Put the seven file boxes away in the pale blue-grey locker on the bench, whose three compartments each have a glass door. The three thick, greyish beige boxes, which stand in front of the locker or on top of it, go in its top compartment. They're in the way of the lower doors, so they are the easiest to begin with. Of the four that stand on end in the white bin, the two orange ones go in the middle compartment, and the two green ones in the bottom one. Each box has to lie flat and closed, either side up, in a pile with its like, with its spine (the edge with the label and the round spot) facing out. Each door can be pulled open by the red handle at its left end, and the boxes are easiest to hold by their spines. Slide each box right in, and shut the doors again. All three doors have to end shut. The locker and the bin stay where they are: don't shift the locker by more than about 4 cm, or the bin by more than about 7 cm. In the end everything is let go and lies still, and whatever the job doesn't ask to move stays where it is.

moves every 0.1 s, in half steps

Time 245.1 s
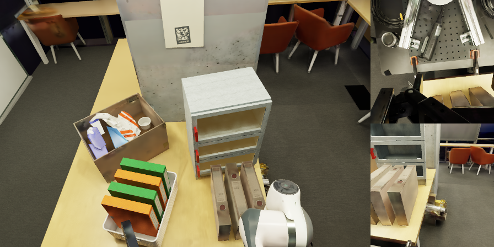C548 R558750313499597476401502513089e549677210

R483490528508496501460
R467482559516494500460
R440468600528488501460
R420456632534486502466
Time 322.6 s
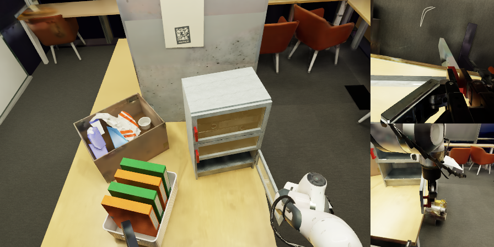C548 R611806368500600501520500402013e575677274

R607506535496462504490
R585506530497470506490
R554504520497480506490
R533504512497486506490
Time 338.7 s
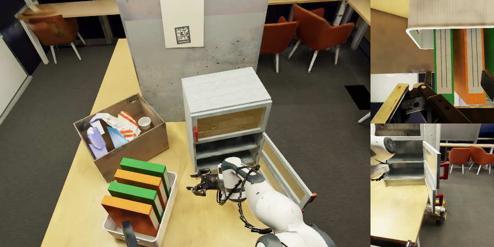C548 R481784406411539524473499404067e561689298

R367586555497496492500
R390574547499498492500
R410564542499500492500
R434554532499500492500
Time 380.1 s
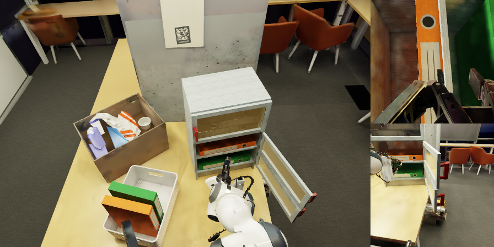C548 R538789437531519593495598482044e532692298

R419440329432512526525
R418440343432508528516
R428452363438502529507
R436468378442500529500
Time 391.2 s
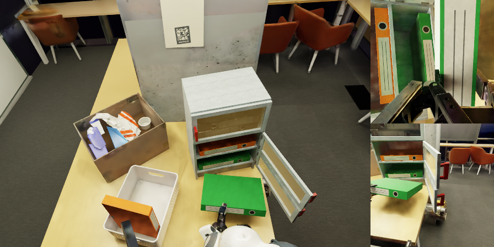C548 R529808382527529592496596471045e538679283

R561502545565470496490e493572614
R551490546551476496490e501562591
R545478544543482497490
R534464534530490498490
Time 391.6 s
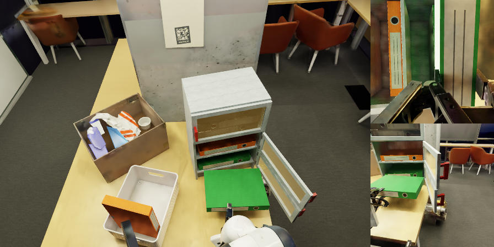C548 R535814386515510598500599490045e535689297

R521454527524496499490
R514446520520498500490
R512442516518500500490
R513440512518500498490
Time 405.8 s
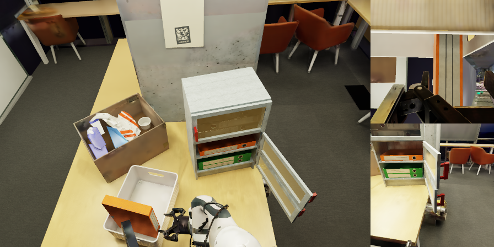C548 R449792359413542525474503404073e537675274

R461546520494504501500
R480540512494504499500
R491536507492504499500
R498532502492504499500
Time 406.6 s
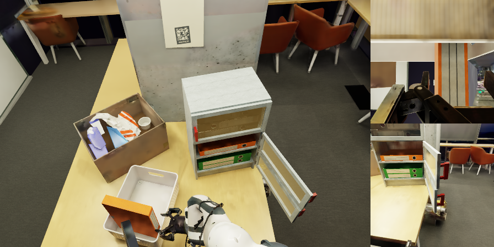C548 R446796361413542525473501404073e534678279

R500510502
hold
R500496502
R502496500
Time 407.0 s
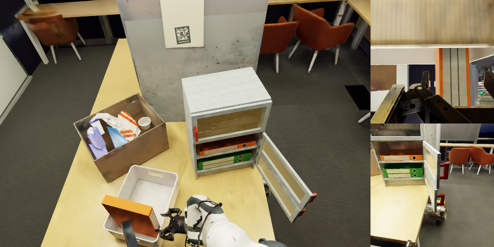C548 R446798361413543525472500404073e533679280

R502496498
R502498496
R502496496
R502496496
R502496496
R500496496
R500496496
R490496499
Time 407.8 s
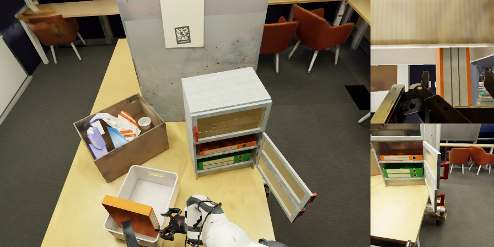C548 R445798361413543525472500404073e533679280

R480498502
R461500507
R446502514
R437506519
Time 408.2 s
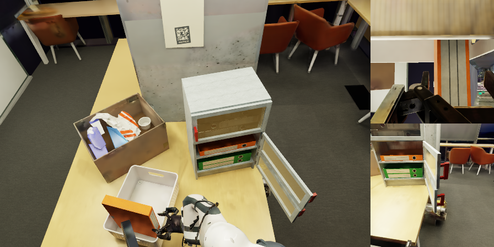C548 R441796361413543524473500404073e532679279

R435512523
R451516520
R470520519
R484518516498504502485
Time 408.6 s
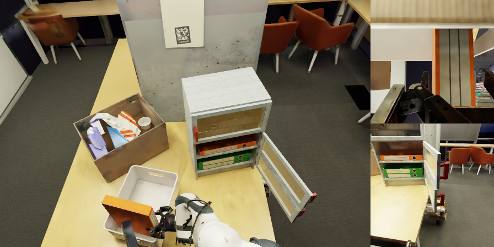C548 R435796363413544524474501403072e529680281

R494516513500504502485
R494514513500504502460
R493512511500504502460
R493512511500502502460
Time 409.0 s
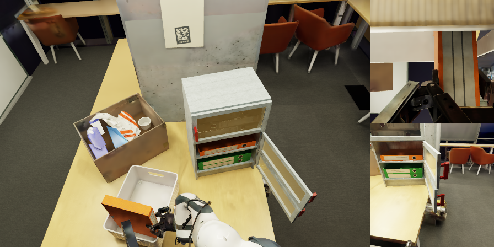C548 R435796364413543525472499404048e528681282

R495510507502500500460
R496508504502500500460
R498508504502500500460
R498508504502500500460
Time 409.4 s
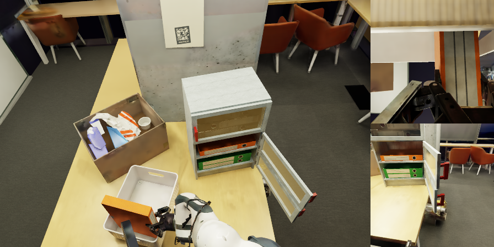C548 R434796364413543525472499404045e528681282

R498508504
R498508502
R500508502
R502508500
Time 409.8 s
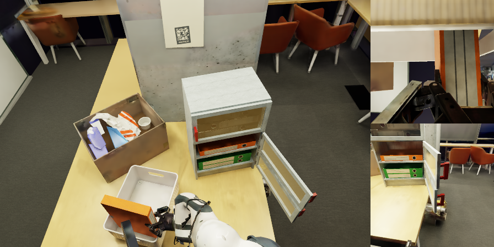C548 R434796364413543525472500404045e528681282

R504508500
R504508500
R504508500
R504508500
R509492505
R515478512
R519438522
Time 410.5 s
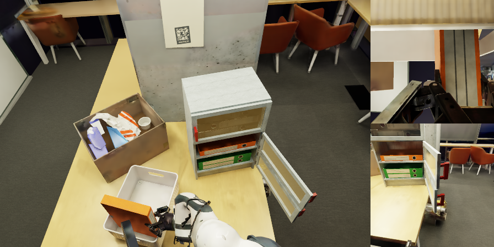C548 R434796365413543525472500404045e528681282

R525400531
R522348533
R515302528
R507270511
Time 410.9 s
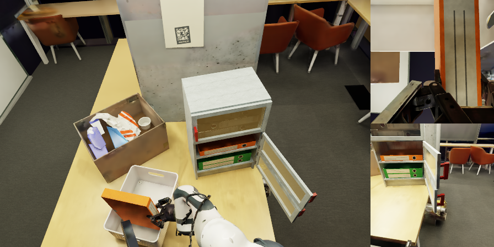C548 R437784371414545525473502404045e532678278

R502258496497502506490
R509264491494496503490
R515274490488492499490
R538304500478482485490
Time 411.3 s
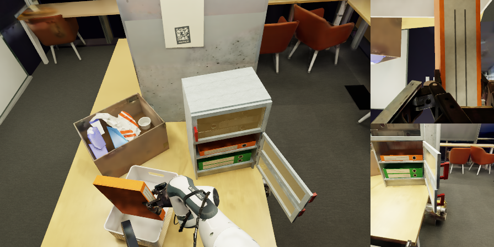C548 R438755374414547522476501403045e539673268

R557330509469476476490
R585364514462476461490
R606388521460478447490
R621414518463488435490
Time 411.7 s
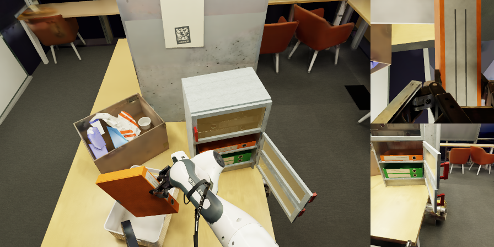C548 R450738377425566502490491401045e543672267

R625430517468498428490
R621458516477508423490
R619478516485514422490
R617504518495522421490
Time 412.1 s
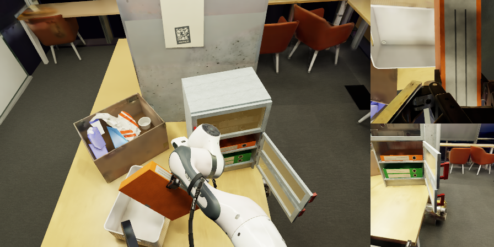C548 R469735380455589494486486402045e542673271

R617522518503526422490
R615536518513530423490
R613544515519532424490
R613550513527534425490
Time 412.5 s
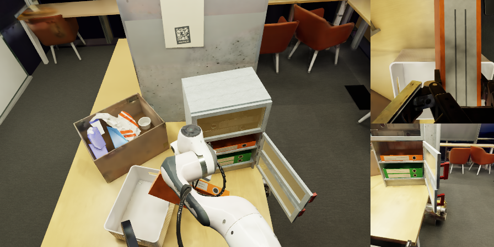C548 R485746384493600502475500403045e539674273

R613556513533534427490
R611564513540532432490
R611568511546530435490
R608570507555526440490
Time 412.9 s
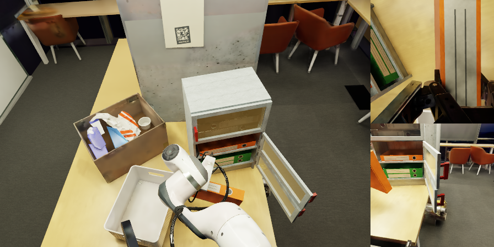C548 R499758387527595514469522408045e537675273

R606570503561520443490
R598562491568512450490
R590554485574504456490
R577534475579492465490
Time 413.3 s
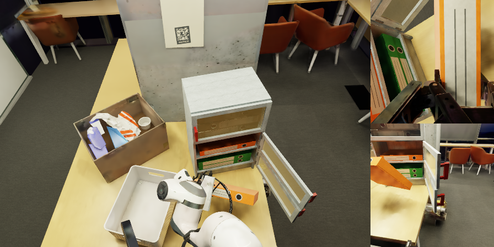C548 R515776389557572540479559422045e536675272

R567518466580484471490
R557494462581474479490
R551474460580468487490
R550454470579460497490
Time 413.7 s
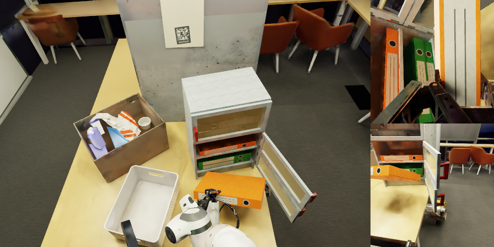C548 R522784386558544568501584446045e536674271

R551440478578456505490
R557424495575454513490
R560414507572452519490
R558408521564456524490
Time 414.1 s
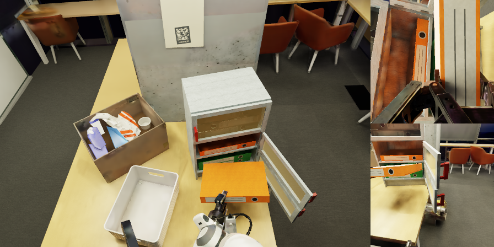C548 R531782387539519590510596475045e541673268

R553408528555462527490
R537412525543470525490
R524418519538476523490
R507428509528484519490
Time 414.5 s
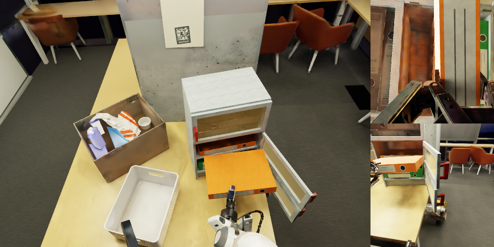C548 R538778392525508597507599490045e544672268

R496436500522488517490
R493440495518492514490
R493442493519494512490
R495442493519494512490
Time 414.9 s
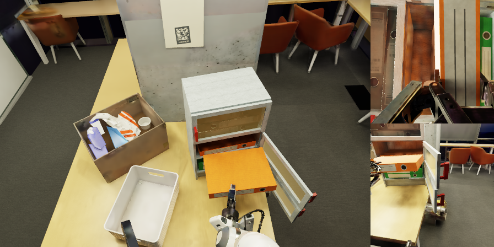C548 R538777393523506597505600493045e545672268

R495442493519494512490
R495448491515496512490
R497460492509498509490
R497472494505498505490
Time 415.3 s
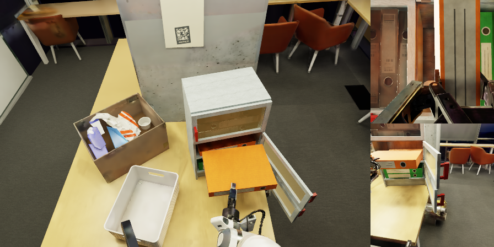C548 R538771392521501598501600499045e547671265

R496486498
R496498500
R498504502
R498508504
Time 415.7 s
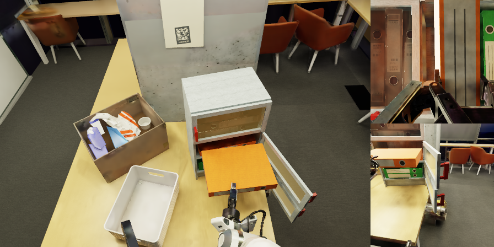C548 R538769391520500598500600500045e548671263

R499506506
R499506506
R499506506
R499506506
R499506506
R499504506
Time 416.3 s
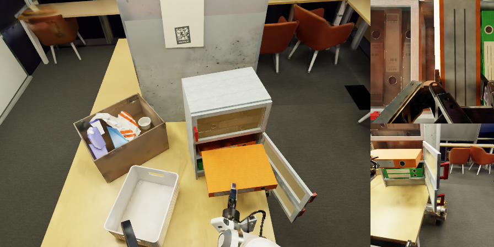C548 R538770391520500598500600500045e548671264

R499500506
R499498506
R500498504
hold
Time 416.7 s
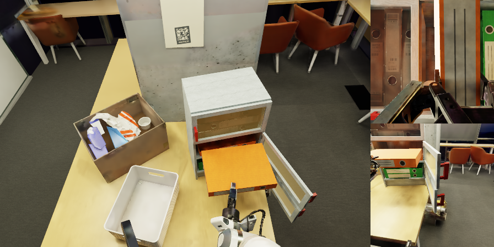C548 R538770392520500598501600500045e548671264

hold
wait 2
R503500494500496502490
R507500489500494502490
R510500481498490502490
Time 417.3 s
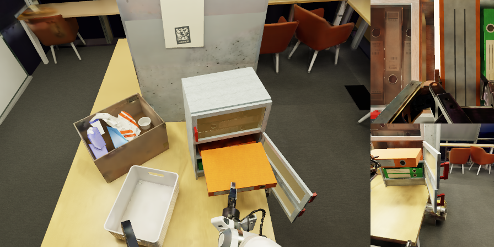C548 R538770392518499598501600500045e548671264

R515500474498488504490
R515498480498488504490
R514494488498492504490
R509492509498496504490
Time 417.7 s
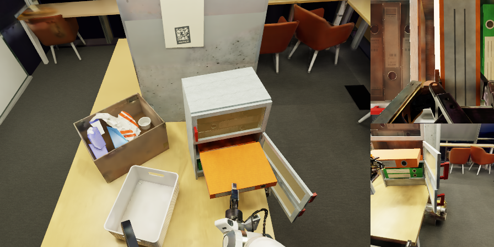C548 R539770391513500599500600500045e549671264

R501492528
R495494560
R489498589
R487506613
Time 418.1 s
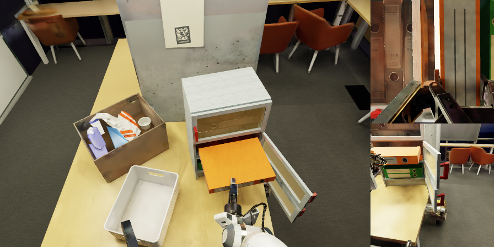C548 R537768399513499599499600501045e547672267

R483512627
R482518635
R482520637
R484520637
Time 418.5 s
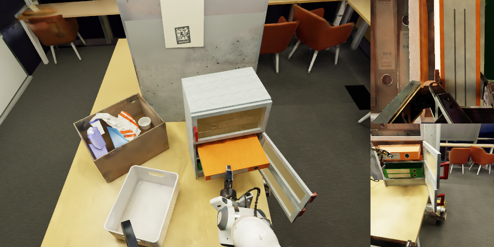C548 R534767416512499599500600501045e541676278

R486520637
R486524633
R489528628496502504490
R491534608496504504490
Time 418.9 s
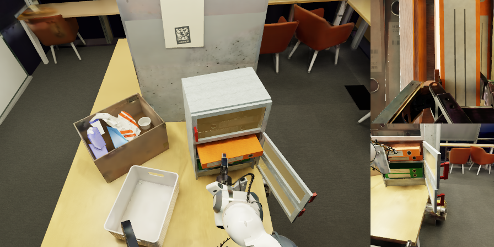C548 R531768434510499599501600501045e535683289

R496538588496504504490
R501534561496504504490e492538547
R503526539495504505490
R507518523495504505524
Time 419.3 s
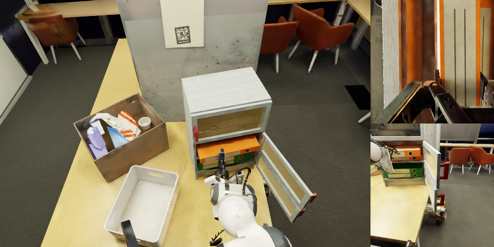C548 R529772442510498599501600502045e532689296

R509512513493504505524
R509510505493504505524
R508514499493504505517
R511522473491504505508
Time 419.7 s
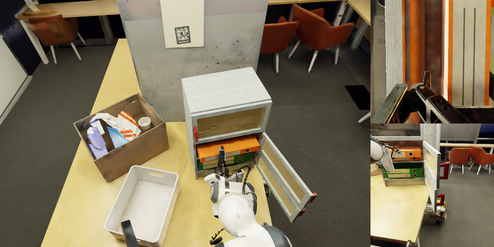C548 R529770444510497599501600503069e532689296

R516526450492504503500
R521524424492504503500
R523518404492504503500
R535510407494510503500
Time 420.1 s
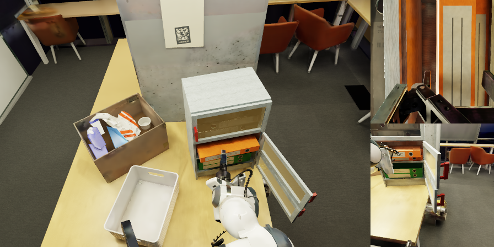C548 R532772438511498599501600502069e533687294

R548506419494514503500
R557504440496520502460
R565506457496524500460
R558508473496522500460
